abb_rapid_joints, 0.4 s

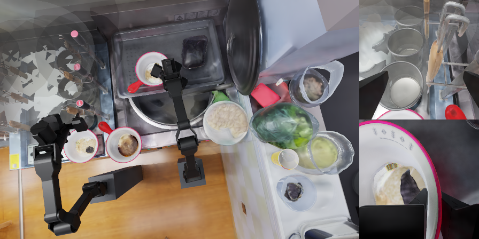R joints 4 121 106 -40 -3 39, 541 -203 131, 56 9 -82, -44 -81 -38, 4. L joints 1 70 74 -44 -1 0, 354 259 281, 77 3 -64, 3 -100 0, 85. Camera 128 -202 1146, 16 -3 -99, -16 -99 0
T_ROB_R: MoveAbsJ [4.0,120.8,105.8,-40.5,-2.6,38.5], vmax, fine, tool0;
T_ROB_R: g_MoveTo 4.1;
T_ROB_L: MoveAbsJ [1.1,69.8,74.3,-44.1,-0.7,-0.3], vmax, fine, tool0;
T_ROB_L: g_MoveTo 85.5;

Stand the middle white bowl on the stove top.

T_ROB_R: MoveAbsJ [3.9,118.1,104.9,-42.3,-2.7,38.4], vmax, fine, tool0;
T_ROB_R: g_MoveTo 59.4;
